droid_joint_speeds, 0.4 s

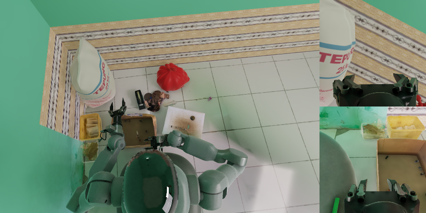R joints -32 52 -43 106 9 -31 -33, 260 100 216, -3 69 -72, 99 9 5, 47. L joints 78 -58 -16 -113 -53 -10 -28, 524 278 384, 98 10 -17, 17 -87 46, 89. Camera 53 -24 1584, 34 2 -94, 1 -100 -1

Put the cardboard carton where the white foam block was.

[0.00, 0.01, 0.00, -0.01, 0.00, 0.00, 0.00, 0.50, 0.00, 0.00, 0.00, 0.00, 0.00, 0.00, 0.00, 0.08]
